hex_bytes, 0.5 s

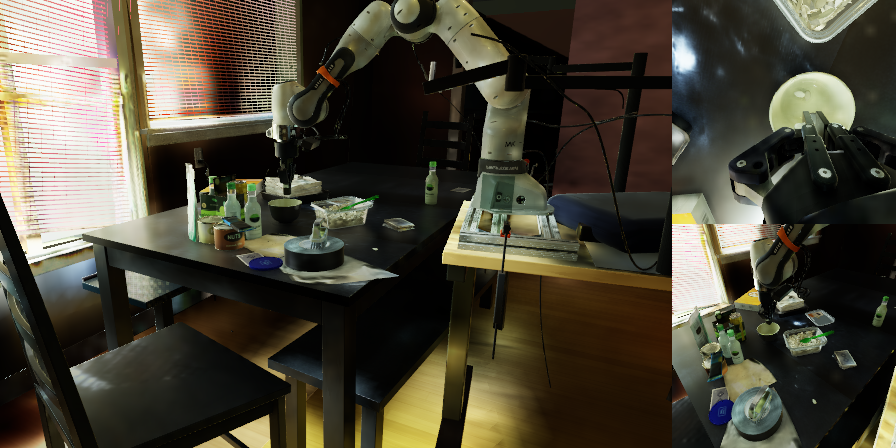R -162 320 1550, 0 100 1, -18 1 -98, 10. Camera 427, 0 27 96, 100 0 0

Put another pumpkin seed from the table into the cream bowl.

8068007F9800800800FFF
